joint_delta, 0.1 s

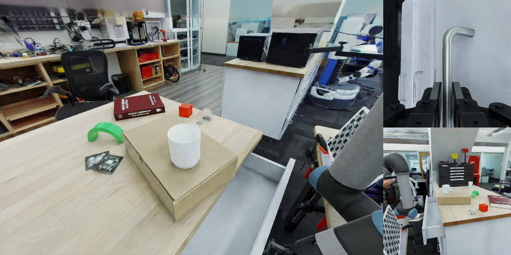R joints -141 -43 131 -215 -98 -49, 360 429 -120, 54 28 -79, 84 -15 52, 10. Camera 457 615 390, 40 -73 -56, -88 -48 -2

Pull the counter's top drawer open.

R503493510497507502511
